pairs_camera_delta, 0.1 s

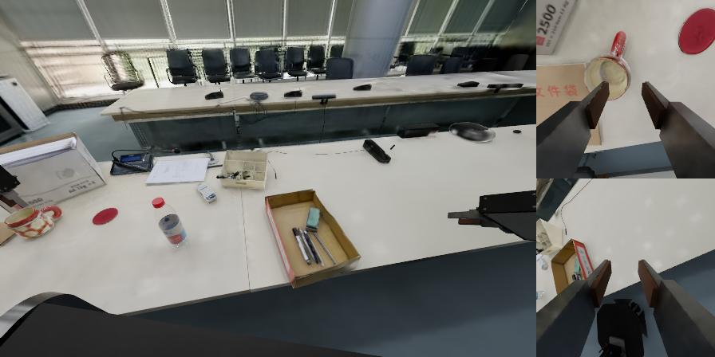R 525 110 501, -23 22 95, 87 47 10, 30. L -878 87 636, 0 77 64, 100 6 -8, 37. Base. Head 7 40. Camera 627, 0 -77 -64

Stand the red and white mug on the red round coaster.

R: position x=+0 y=+0 z=+0 grip=-1 | L: position x=+2 y=+10 z=+5 rotation rx=+0.0 ry=-0.7 rz=-0.5 grip=-1 | base forward=+0 left=+0 turn_left=+0.0 | head pan=+0.0 tilt=-0.1
